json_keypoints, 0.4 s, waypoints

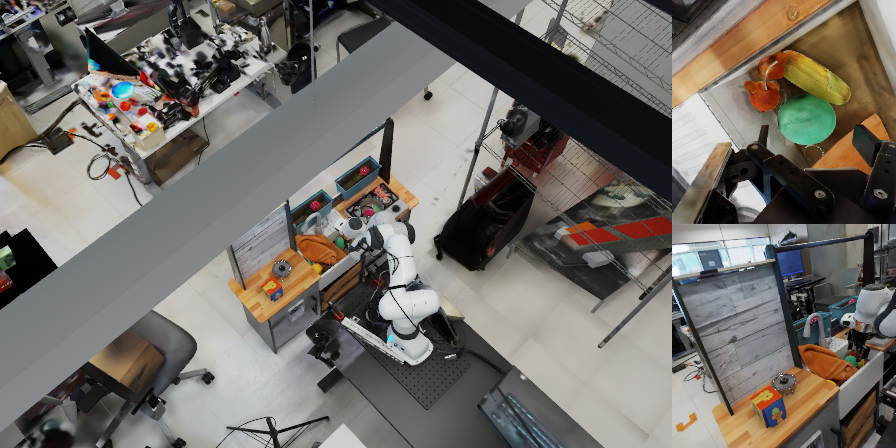R 638 -203 143, 29 -7 -96, -83 49 -28, 82. Camera -612 942 3153, 39 -34 -86, -64 -76 1
{"arm": {"points": [603.8, -195.4, 257.8, 680.7, -228.2, 157.6, 596.2, -178.2, 128.8]}}

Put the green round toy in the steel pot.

{"arm": {"points": [619.2, -192.7, 214.6, 698.6, -222.4, 115.4, 612.8, -174.5, 85.5]}}
